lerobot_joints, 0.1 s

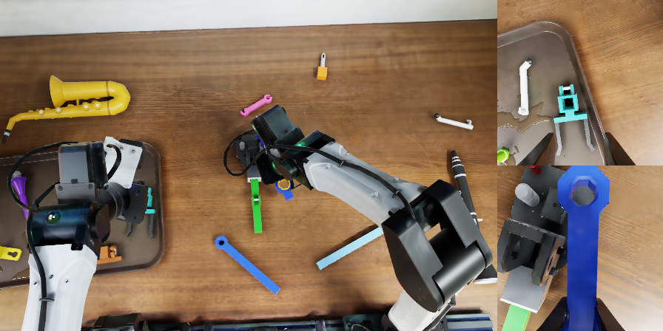R joints 34 106 67 -31 6 15, 351 -33 61, 35 11 -93, 34 -94 2, 16. L joints 2 62 51 -50 7 14, 265 237 173, 47 -10 -87, -23 -97 -1, 31. Camera 27 35 890, 36 -1 -93, -4 -100 0
{"right_j1.pos": 33.5, "right_j2.pos": 106.2, "right_j3.pos": 67.5, "right_j4.pos": -30.8, "right_j5.pos": 6.1, "right_j6.pos": 14.6, "right_grip.pos": 18, "left_j1.pos": 2.0, "left_j2.pos": 61.8, "left_j3.pos": 50.7, "left_j4.pos": -49.9, "left_j5.pos": 7.2, "left_j6.pos": 14.3, "left_grip.pos": 34}

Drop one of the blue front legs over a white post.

{"right_j1.pos": 33.3, "right_j2.pos": 107.3, "right_j3.pos": 66.4, "right_j4.pos": -30.3, "right_j5.pos": 5.5, "right_j6.pos": 14.6, "right_grip.pos": 0, "left_j1.pos": 2.0, "left_j2.pos": 61.8, "left_j3.pos": 50.7, "left_j4.pos": -49.9, "left_j5.pos": 7.2, "left_j6.pos": 14.3, "left_grip.pos": 34}
